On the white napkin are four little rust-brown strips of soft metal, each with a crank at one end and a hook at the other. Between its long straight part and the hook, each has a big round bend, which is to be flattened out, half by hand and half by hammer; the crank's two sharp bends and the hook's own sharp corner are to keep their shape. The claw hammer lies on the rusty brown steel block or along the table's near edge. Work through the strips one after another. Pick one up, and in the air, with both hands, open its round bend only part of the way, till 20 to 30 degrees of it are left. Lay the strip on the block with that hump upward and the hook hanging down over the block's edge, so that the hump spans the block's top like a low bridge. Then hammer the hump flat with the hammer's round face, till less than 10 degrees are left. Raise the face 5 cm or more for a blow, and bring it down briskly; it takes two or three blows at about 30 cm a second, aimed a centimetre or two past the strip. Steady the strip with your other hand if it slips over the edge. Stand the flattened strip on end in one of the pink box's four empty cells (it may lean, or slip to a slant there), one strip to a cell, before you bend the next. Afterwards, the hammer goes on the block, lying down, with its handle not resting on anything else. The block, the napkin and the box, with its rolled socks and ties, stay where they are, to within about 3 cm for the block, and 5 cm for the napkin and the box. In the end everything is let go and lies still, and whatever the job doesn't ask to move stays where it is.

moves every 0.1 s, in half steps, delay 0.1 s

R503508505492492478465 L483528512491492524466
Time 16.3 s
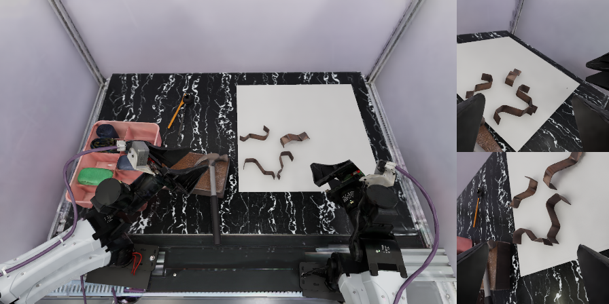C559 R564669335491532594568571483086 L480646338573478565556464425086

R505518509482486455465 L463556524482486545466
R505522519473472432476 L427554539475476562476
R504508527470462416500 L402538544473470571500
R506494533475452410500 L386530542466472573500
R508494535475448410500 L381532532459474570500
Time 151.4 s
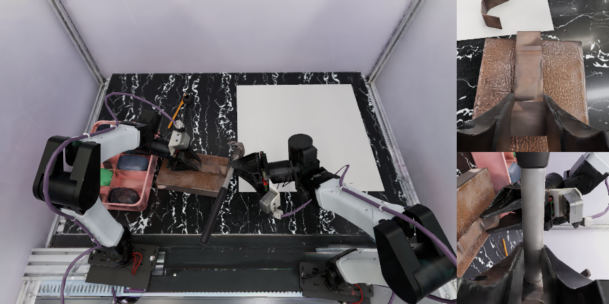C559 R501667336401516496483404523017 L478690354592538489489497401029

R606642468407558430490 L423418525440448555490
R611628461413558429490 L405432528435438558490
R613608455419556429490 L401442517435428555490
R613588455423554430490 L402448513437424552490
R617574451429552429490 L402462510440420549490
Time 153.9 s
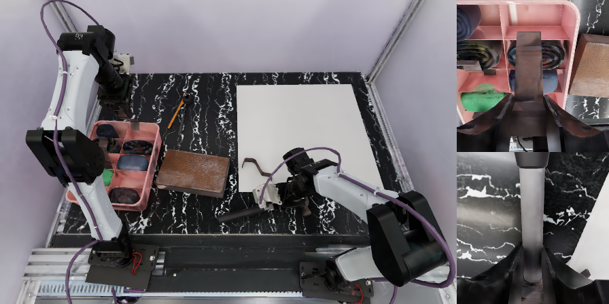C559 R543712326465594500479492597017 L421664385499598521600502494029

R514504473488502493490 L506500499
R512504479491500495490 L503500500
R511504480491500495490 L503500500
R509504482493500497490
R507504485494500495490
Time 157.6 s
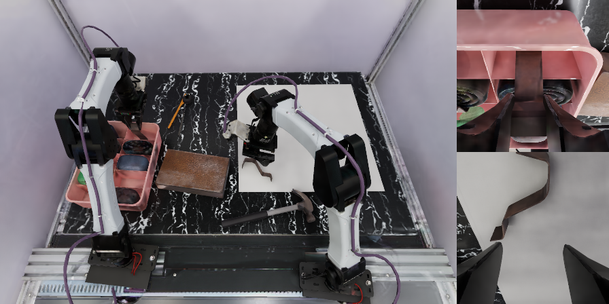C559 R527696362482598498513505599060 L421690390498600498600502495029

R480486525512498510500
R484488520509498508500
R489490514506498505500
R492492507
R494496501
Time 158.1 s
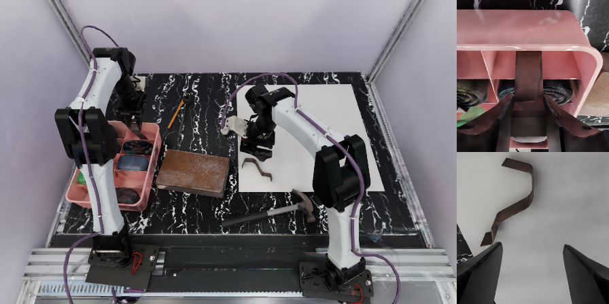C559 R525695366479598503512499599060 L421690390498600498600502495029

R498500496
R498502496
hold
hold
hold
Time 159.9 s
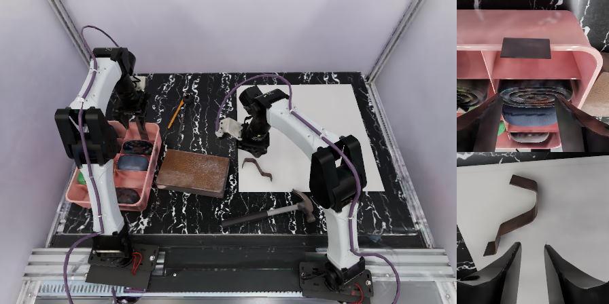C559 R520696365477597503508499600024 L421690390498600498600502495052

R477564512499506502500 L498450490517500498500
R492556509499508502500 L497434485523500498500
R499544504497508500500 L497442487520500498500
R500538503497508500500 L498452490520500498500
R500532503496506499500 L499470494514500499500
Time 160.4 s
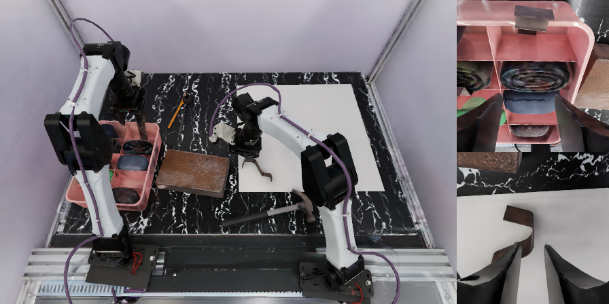C559 R515703366476597504507498600024 L421680388498600507600502495052

R503534500496506499500 L498480493510500498500
R503534497494506498500 L498478496510500498500
R503530497496506499500 L498478496511500499500
R503528497496506499500 L501478496510500498500
R504530495494506498500 L501480496510500498500
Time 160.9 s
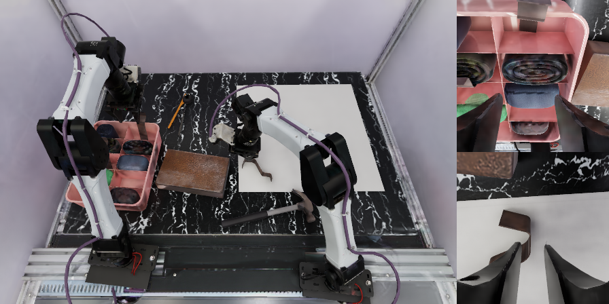C559 R515705367476597505508497600024 L421676387498599513600502495052

R504530495494506498500 L500480497510500498500
R504530495494506498500 L500482497510500498500
R504528495494506498500 L500488497508500496500
R504526495494506498500 L498494499505500497500
R505526494494506498500
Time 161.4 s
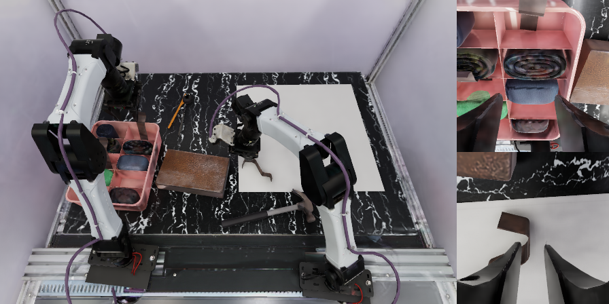C559 R515705367475597505508497600024 L421672387498599517600502495052

R505526494494506498500
R505524494494506498500
R503514497
R502504501
hold
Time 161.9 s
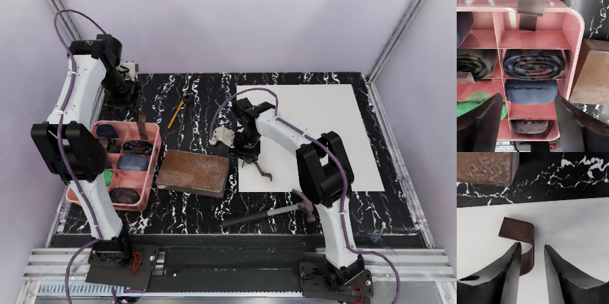C559 R515709366477597503510500599024 L421672386499599517600502495052

R500496503
R500496503
R500496503
R500496503
hold
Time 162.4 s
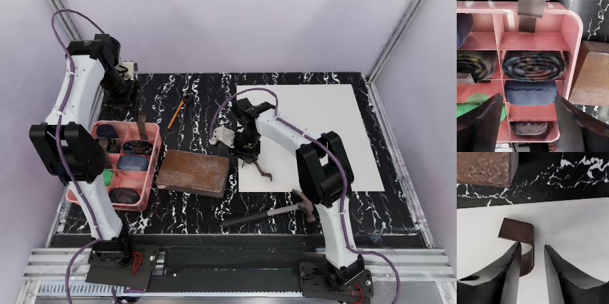C559 R515709366477597503511500599024 L421672387500598519600501495052

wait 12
R500498500503498500476 L516496493505524504500
R499498502502498501476 L531490487509548505500
R500498500502500501485 L557478471515576507500
L579462466522596508500
L591454461526604509500
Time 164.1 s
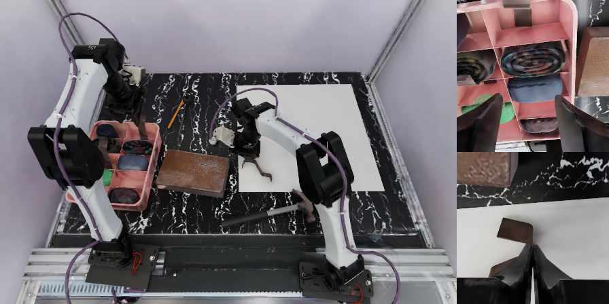C559 R515709366477597503511500599002 L425672383502598519597503475052

L591456461528606507500
R504468488496502499499 L588464461526606509500
R509438476490506497498 L586470461526604509500
R500406469481530505498 L588474458528604510500
R488380470474554513498 L589472457529604508500
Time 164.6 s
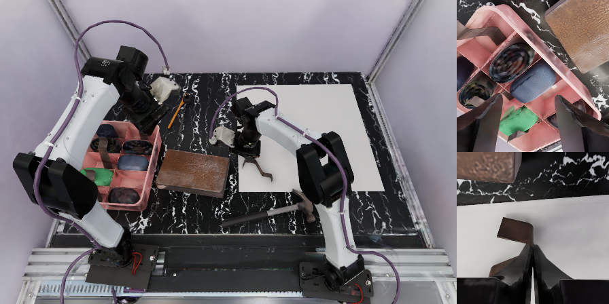C559 R515707365477597501511502599002 L443664371513595528562515423052

R481398466468576520498 L589470457531604510500
R480422461460588524498 L589468457532604508500
R487450456451594522498 L589470454532604508500
R486460457447596521498 L590472449533604506500
R483462461445594520498 L591472448535602505500
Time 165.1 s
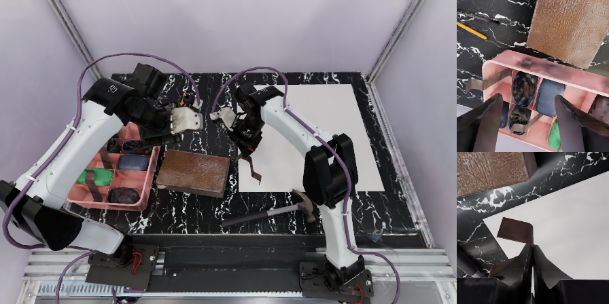C559 R511694361466594496548521585002 L458659358527591532503532405052

R479460460442592520498 L592472446536602503500
R479460460441592519498 L592472446539602503500
R477460461438590519498 L594472445539602503500
R476460465436590518498 L595474443541598500500
R476458470435588520498 L599474444544594497500
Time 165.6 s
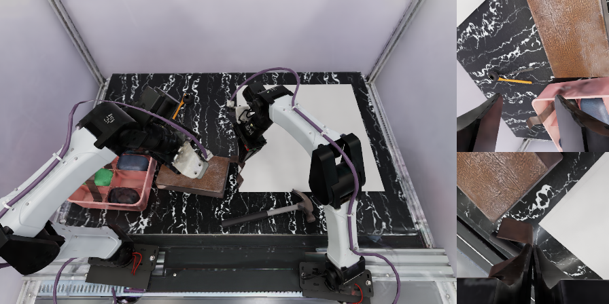C559 R508689355453588489579547540002 L473654345543586528448550431052

R475456474434586518498 L588510461531568497500
R475454477434584518498 L580538480517544498500
R475454480432582517498 L557540500507522498500
R478456480431578516498 L542524508503512497500
R484462482442564515498 L531504510502506494500
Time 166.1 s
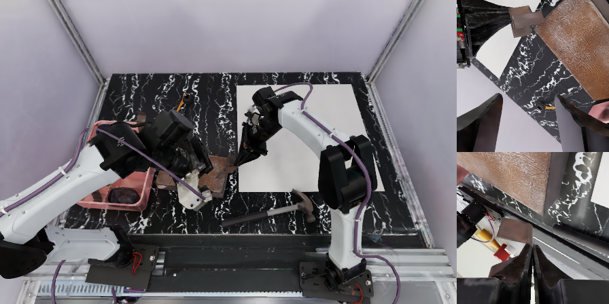C559 R504685350440578483580557480002 L484658337551583522427556460052

R490468484452550512498 L525498505501504496500
R495476491470534509498 L522500502
R495480496481522508498 L519502502
R497484500491512505498 L517502501
R499486502493508505498 L513498500
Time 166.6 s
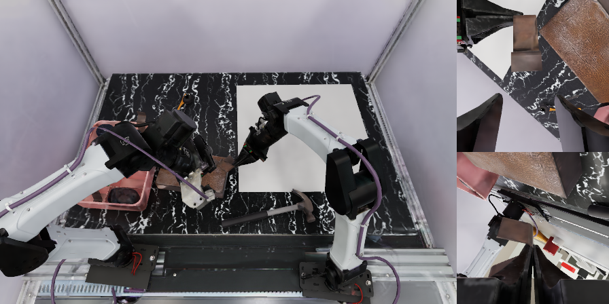C559 R502682347433573482570552450002 L486659338552582523427557461052

R502488501495506503498 L508494499
R503488500495506503498 L503494500
R503488500496504502498 L502494501
R503492500 L502494501
R500496497 L500494500
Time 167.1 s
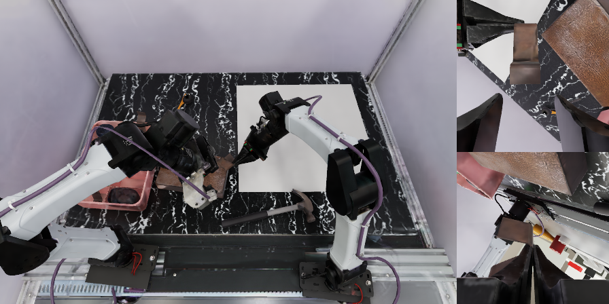C559 R502681348432571483567551447002 L487659338553582522427557462052

hold
hold
hold
L503508503
L509514505
L517526508501500498500
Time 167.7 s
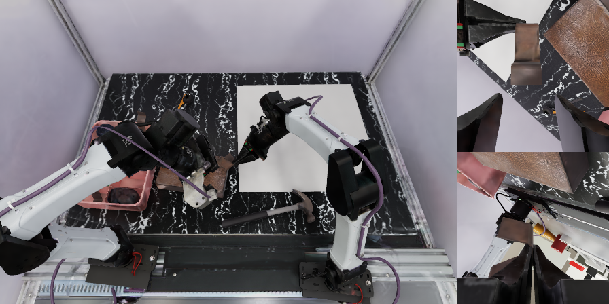C559 R502680347432571483567551446002 L487658338554582522428558462052

L522536510
L518536509
L515538510
L512532510
L511534509
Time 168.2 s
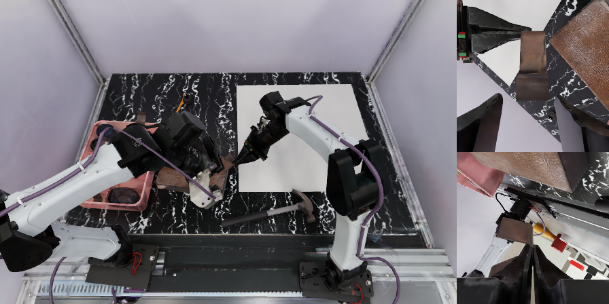C559 R503680347432571482567551446002 L491661339555580522428559464052

L509534508
L505530507
L502530507
L502532507
L503536505
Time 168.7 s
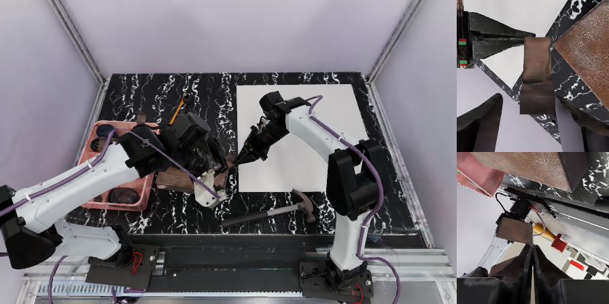C559 R503680347432571482567551446002 L494663341556580522428560465052

L502532504
L497526503
L495520503
L493520502
L493520502
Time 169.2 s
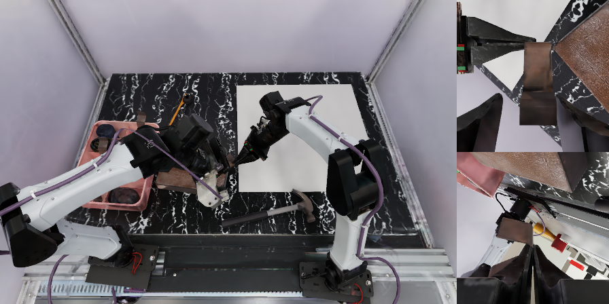C559 R503680347432571482567551446002 L495665341556580522428560465052

L493522502
L493518502
L493512502
L495506503
L496502505
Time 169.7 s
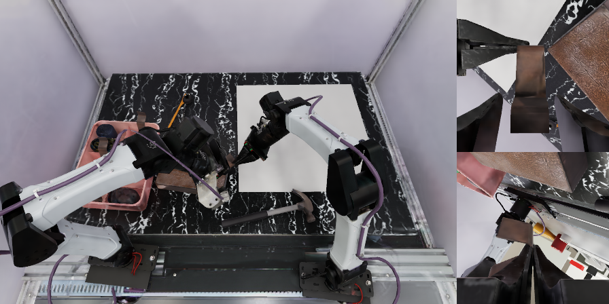C559 R503680347432571482567551446002 L494667341555581521428559463052

hold
hold
hold
hold
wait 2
L501498498503502500460
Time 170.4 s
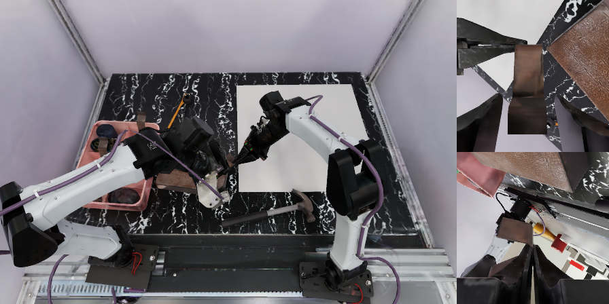C559 R502680347432571482567551446002 L494668341554581522428558463052

L501498498503502500460
L500498500503502500460
L500498500500502500472
L500500500500502500472
L500498500500502500472
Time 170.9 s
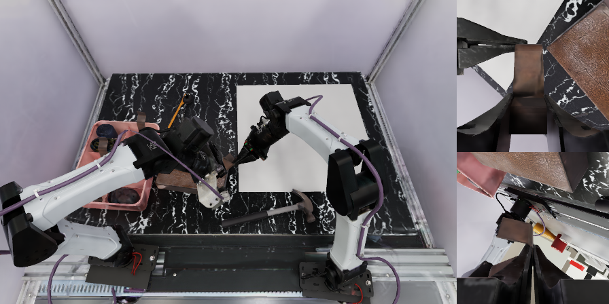C559 R502680347432571483567551446002 L494668341554581523428558463029

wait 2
R503502503497502500498 L500498500503500500490
R502504504496504499498 L499498502
R505508504485512493498 L499498502504496501490
R506512505473520489498 L497498503507492503490
R509512502466526485498 L496498502510490503490
R510514498460530483498 L497500500509490505490
R511516493455532482498 L498500496507490503490
R509516492454534481498 L498500496507490503490
R509516492454534481498 L498500496507490503490
